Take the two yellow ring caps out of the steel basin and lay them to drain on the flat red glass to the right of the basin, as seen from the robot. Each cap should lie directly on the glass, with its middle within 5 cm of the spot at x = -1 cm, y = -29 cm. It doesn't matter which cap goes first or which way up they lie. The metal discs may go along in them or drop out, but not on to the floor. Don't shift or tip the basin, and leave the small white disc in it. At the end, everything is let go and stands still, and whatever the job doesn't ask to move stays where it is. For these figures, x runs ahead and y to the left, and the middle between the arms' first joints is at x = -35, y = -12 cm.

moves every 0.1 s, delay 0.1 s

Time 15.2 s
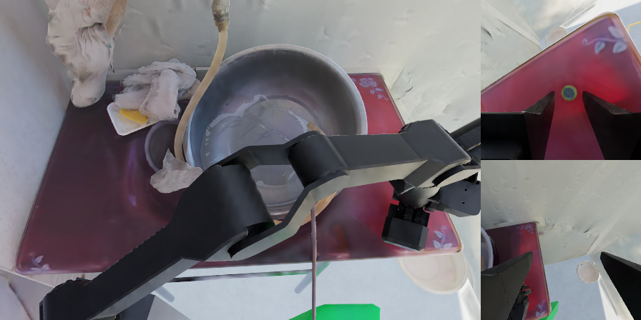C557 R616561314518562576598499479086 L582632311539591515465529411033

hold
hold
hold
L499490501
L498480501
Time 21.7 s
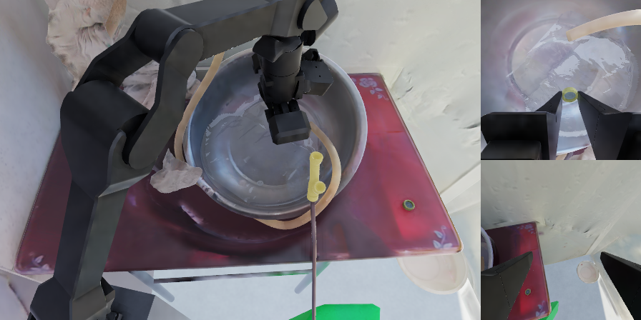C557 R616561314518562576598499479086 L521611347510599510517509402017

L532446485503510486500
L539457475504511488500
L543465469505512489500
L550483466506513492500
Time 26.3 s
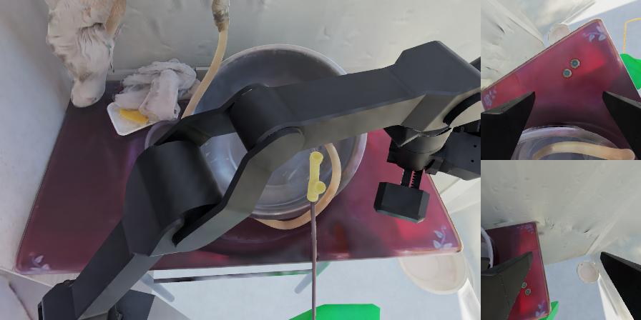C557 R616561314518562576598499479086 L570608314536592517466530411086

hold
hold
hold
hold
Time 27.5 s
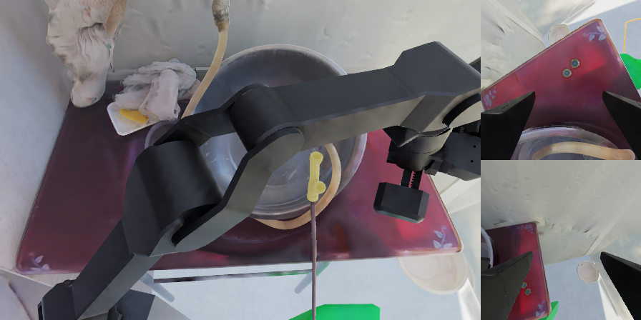C557 R616561314518562576598499479086 L570608314536592517466530411086

hold
hold
hold
hold
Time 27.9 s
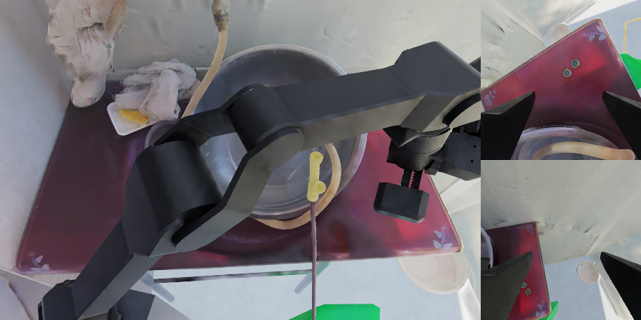C557 R616561314518562576598499479086 L570608314536592517466530411086

done
